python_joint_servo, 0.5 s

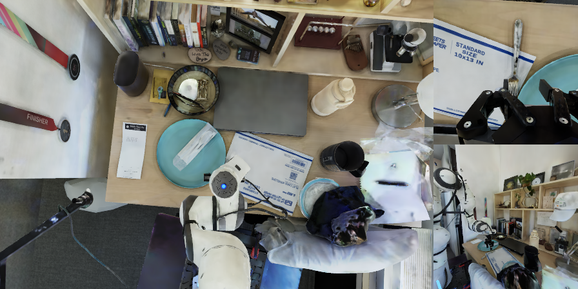R joints 22 1 -13 -159 -3 165 0, 395 67 62, 6 0 -100, -20 98 -1, 59. Camera 392 91 1285, 9 2 -100, 22 -97 0
arm.servo_j([0.388, 0.016, -0.224, -2.781, -0.056, 2.875, -0.009])
arm.gripper.move(0.059)

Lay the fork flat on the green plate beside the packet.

arm.servo_j([0.369, 0.063, -0.226, -2.782, 0.010, 2.874, -0.082])
